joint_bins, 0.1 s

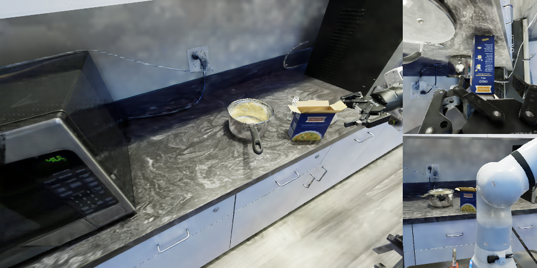R joints 75 -60 -108 -127 12 137 -112, 538 -144 96, 45 79 -42, -87 49 -3, 87. Camera 325 463 469, 69 -29 -66, -45 -89 -8

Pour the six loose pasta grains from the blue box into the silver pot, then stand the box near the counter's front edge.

128 128 128 128 128 128 128 255
